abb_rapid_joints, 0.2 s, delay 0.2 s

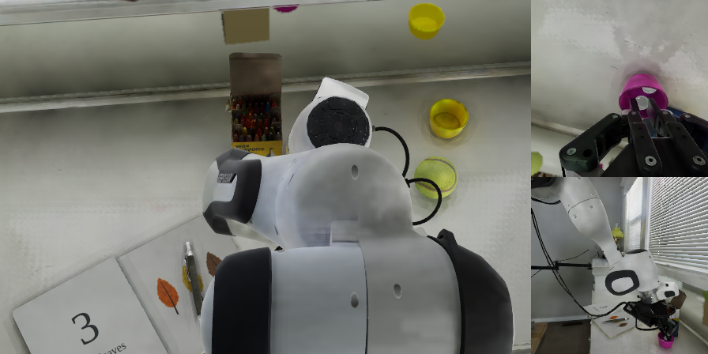R joints -13 26 5 -126 12 176 -35, 642 -101 40, 40 0 -92, -24 96 -11, 17. Camera 8 50 1149, 49 -7 -87, -14 -99 0
MoveAbsJ [-13.3,26.0,5.0,-126.0,11.6,176.2,-35.2], vmax, fine, tool0;
g_MoveTo 17.5;

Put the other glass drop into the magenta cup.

MoveAbsJ [-14.5,26.4,6.0,-125.8,12.0,175.9,-35.9], vmax, fine, tool0;
g_MoveTo 32.5;
